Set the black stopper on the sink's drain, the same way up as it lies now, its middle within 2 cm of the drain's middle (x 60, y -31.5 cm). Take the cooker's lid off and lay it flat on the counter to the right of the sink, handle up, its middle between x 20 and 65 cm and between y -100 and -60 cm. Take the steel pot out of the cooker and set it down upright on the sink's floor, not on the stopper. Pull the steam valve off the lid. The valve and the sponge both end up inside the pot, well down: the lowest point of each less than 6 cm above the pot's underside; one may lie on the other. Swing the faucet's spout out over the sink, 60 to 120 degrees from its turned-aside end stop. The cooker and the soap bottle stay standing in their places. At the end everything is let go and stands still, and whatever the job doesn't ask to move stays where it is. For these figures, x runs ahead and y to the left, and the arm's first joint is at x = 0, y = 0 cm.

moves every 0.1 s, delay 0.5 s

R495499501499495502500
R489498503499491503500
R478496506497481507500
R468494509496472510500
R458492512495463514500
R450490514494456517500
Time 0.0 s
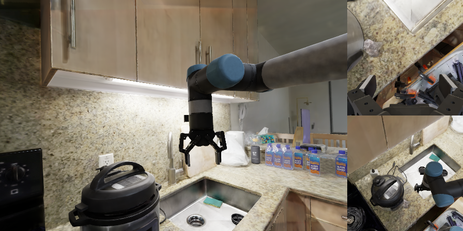C500 R518543370502600495600498505085

R445489514494452519500
R443489515494449520500
R443490514495448522500
R444490514496448523500
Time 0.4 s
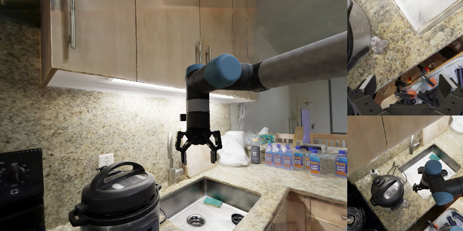C500 R514542371498600494598503518085

R447492513497449526500
R450493512499450527500
R453494511500451530500
R456495511502453532500
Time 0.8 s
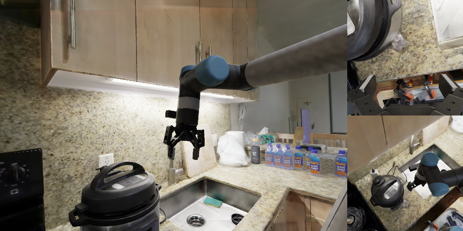C500 R501539375487598486583518553085

R460496510503454534500
R463497510503456536500
R465498509504457537500
R467498509504457538500
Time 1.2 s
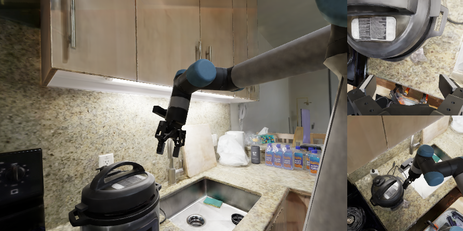C500 R489537379475594476548534581085

R467498509504458538500
R468498509504458539500
R469498509503459538500
R469498509503460537500
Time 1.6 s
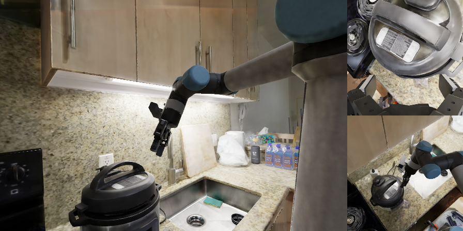C500 R479536381462586465503539592085

R473499508503464534500
R476499506502468530500
R480500505502474524500
R484500503501480519500
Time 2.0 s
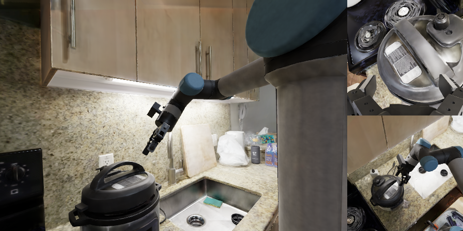C500 R470535383451571450454528585085

R489500502501487512500
R493501501500492507500
R496501500500496504500
R498501499
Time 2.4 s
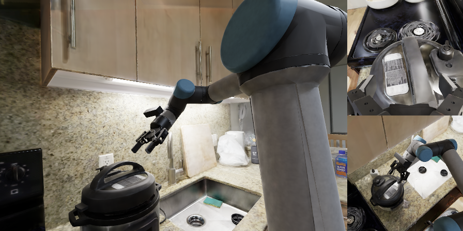C500 R463535385450559437426509567085

hold
hold
hold
hold
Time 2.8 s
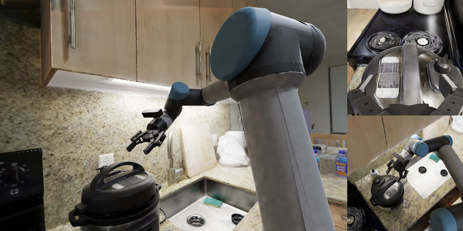C500 R461535386451555433419501559085

hold
hold
hold
R495503495500500500493
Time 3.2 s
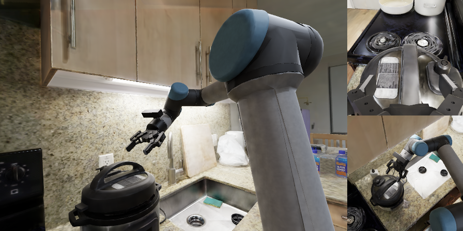C500 R461535386451555432419500558085

R490505491500501500493
R482510483500502500481
R476514476500503500481
R473516472500502500478
R473518470500502500481
R478516473500501500485
R482514477501501500490
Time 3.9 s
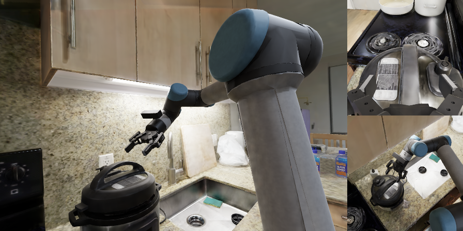C500 R459536385451554432419500558081

R488509484501501500494
R493505490
R496502495501500500460
R499500497501500500460
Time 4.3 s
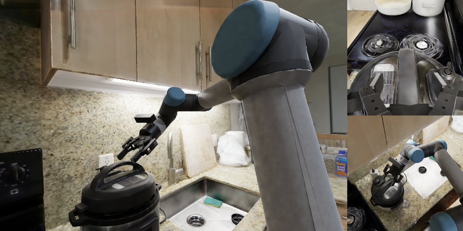C500 R453540378450554432420500560062

R500499499500500500460
R500498499500500500460
R500498500500500500460
R500498500500500500466
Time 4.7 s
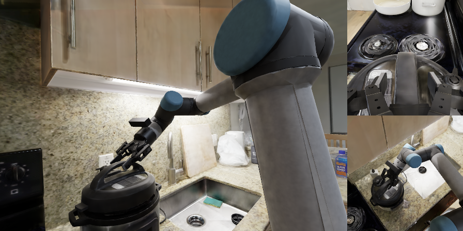C500 R450543375449554433420500560056

R500499500500500500474
R500499501500500500474
R500499501500500500474
hold
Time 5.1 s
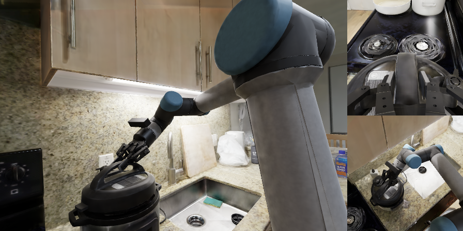C500 R450543374450554433420500560026

hold
hold
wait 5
R500490500
R500480500
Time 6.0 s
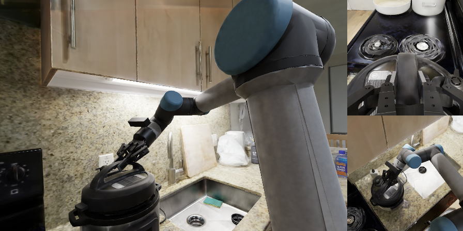C500 R450542374450554433420500560026

R503469502
R505461503500502500490
R518466511500506500490
R530473519501511500490
R551483532501518500490
R568490543500524500490
R584495553500530500490
R595498559500534500490
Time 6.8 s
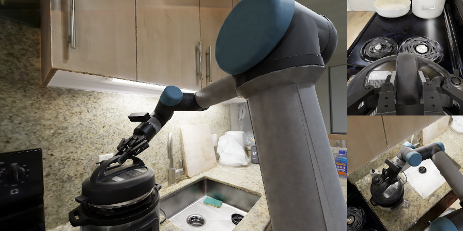C500 R450537375449554433420501561026

R601500563500536500490
R605501565500537500490
R606504566500537500490
R607505567500537500490
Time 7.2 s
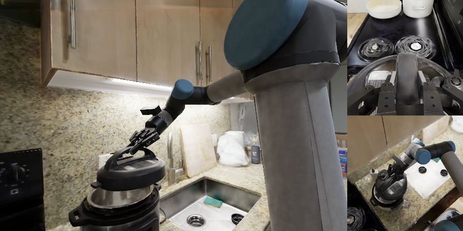C500 R463531383440555442431500572026

R606509568500536500490
R606511569500536500490
R605515570500535500490
R605517571500535500490
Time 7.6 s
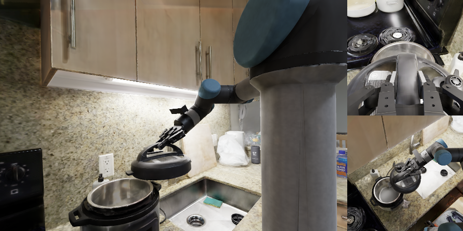C500 R487531399425555462455500589026

R603521572500534500490
R603524573500533500490
R601529574500532501490
R601531575500532501490
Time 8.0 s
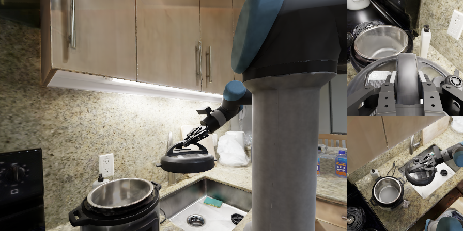C500 R512533416417555486483500599026

R600534575500531501490
R599535575499531501490
R599535575499531501490
R599535575499531501490
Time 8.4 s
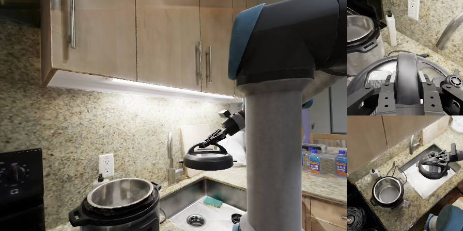C500 R537538433417555510511500599026

R599535575500530501490
R599535575500530500490
R599535575500530500490
R599535575500530500490
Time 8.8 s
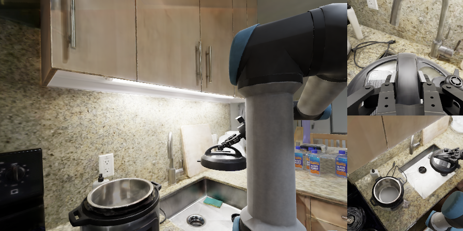C500 R561546452422555531536500593026

R597539574500530500490
R595543573500529500490
R589551569501527500490
R583557565501525500490
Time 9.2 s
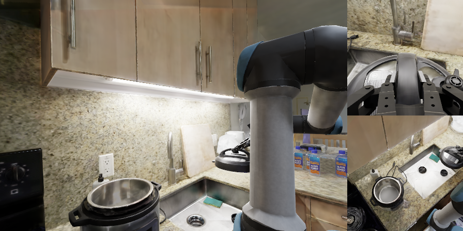C500 R582553467431555547556500583026

R570558555501522500490
R559557546501518500490
R544549534500514500490
R533540525500510500490
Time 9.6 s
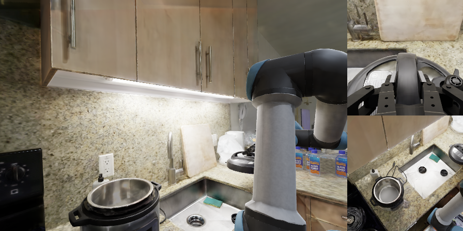C500 R605562485444555562574500567026

R521527516500507500490
R513517510500504500490
R508509505
R504504503
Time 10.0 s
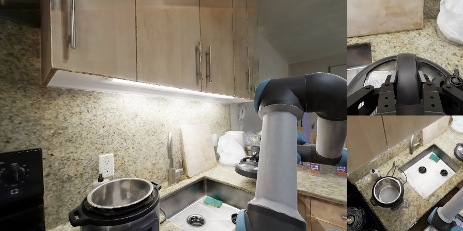C500 R624578500458555572586500551026

R503502501
R502501500
hold
hold
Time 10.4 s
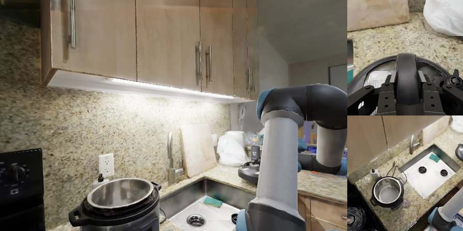C500 R629584504461555574589500546026

hold
hold
hold
hold
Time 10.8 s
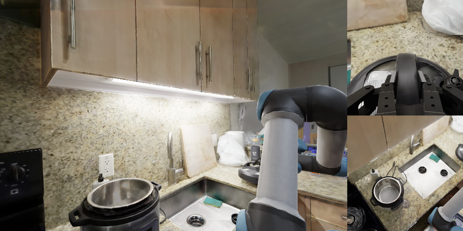C500 R629584504462555574589500546026

R499508500
R499515500
R499522500
R499526500
R499521500500500501526
R499515500500500501526
R499509500500500501526
R499505500500500500526
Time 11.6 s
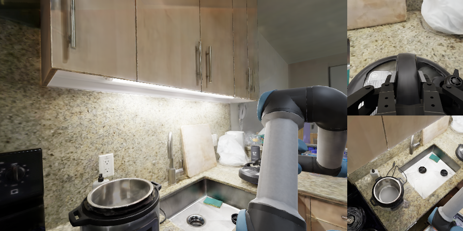C500 R630586504462555575589500545026

R499503500500500500524
R499503499500500500510
R499503499
R499502499
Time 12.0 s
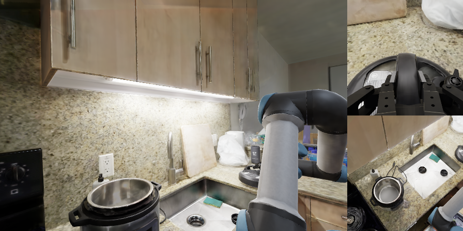C500 R630590504462555575589500545027

hold
hold
hold
hold
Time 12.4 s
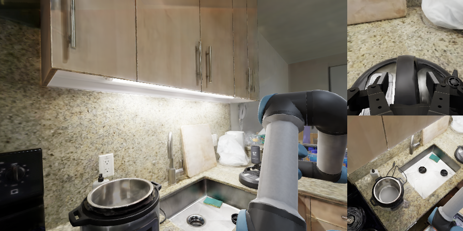C500 R630591504462554575589500545052

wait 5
R504494492
R508488484
R507480473497501499500
R504474464495503498500
R484474460488507495500
R466476460481511492500
R444481458473515489500
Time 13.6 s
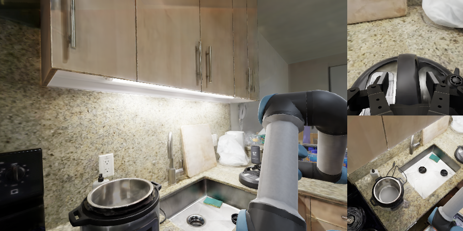C500 R630592504462554575589500545052

R426486457468519487500
R415498455464521485495
R409509453461522484495
R409528452461523483487
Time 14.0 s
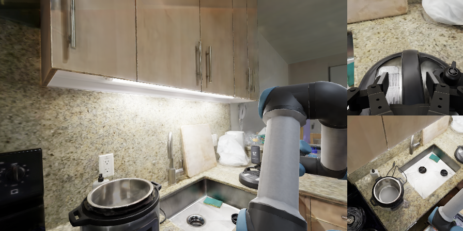C500 R629586495466560572591501542052

R410543452461523483487
R415559453462522483481
R420570455464521484482
R430581459468518486482
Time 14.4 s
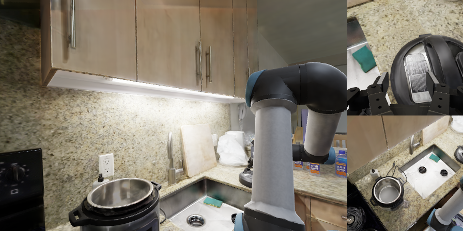C500 R614584487480578559596502530052

R440589463472516487485
R456587470479512490489
R469584476485508493493
R481569484491505495500
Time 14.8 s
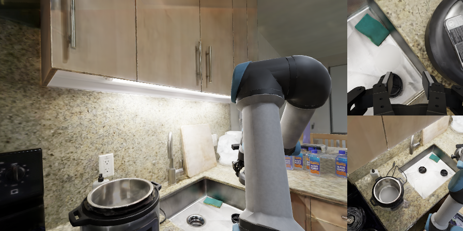C500 R592594476500595531599496511040

R490556489495503497500
R495538494497501499500
R497523496
R498513498
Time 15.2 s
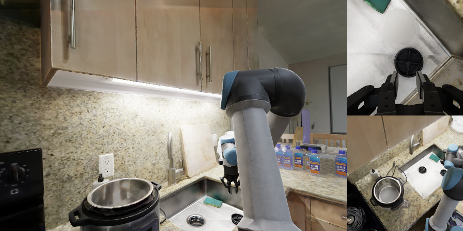C500 R577615467513599506599487499025

R499507499
R499504500
R499502500
hold
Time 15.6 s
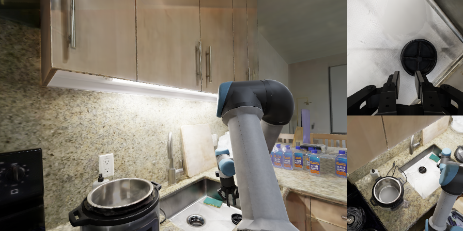C500 R574629464516599499599484497022

hold
hold
hold
R500502499500496500500
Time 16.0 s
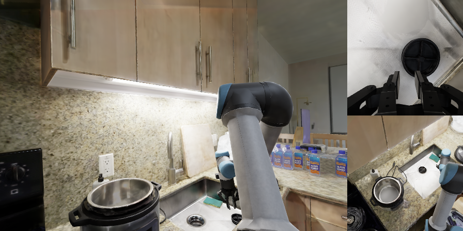C500 R574631463515599499599485497022

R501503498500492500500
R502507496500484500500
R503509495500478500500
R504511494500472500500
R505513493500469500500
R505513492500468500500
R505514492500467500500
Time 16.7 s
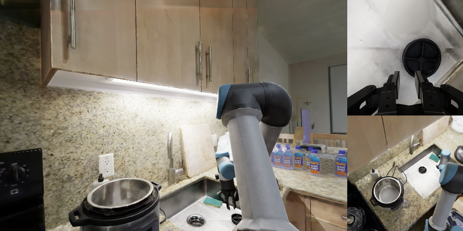C500 R574632463515599500599485500022

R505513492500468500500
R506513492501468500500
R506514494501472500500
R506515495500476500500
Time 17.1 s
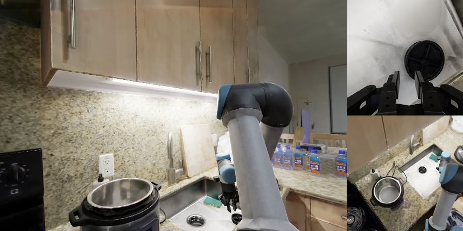C500 R574634462515599503596485524022

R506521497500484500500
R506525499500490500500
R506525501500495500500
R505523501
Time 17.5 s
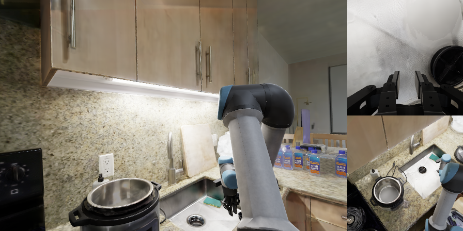C500 R575638460513599508586485549022

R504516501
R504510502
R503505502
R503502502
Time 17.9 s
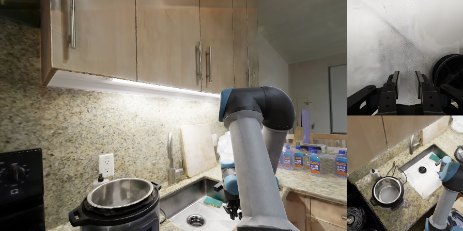C500 R575642459512599509579485560022

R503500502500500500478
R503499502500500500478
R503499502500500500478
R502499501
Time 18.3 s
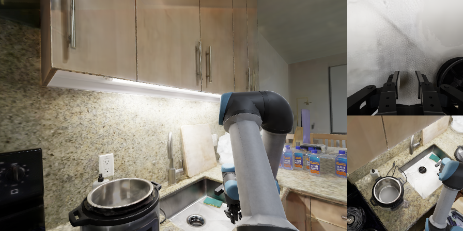C500 R576647459512599509578485561022

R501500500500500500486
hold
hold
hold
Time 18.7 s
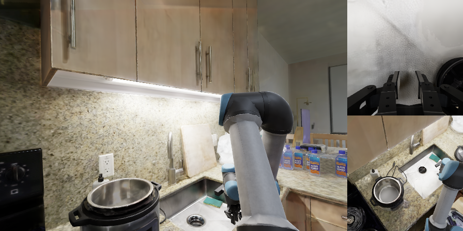C500 R576647459512599509578485561018

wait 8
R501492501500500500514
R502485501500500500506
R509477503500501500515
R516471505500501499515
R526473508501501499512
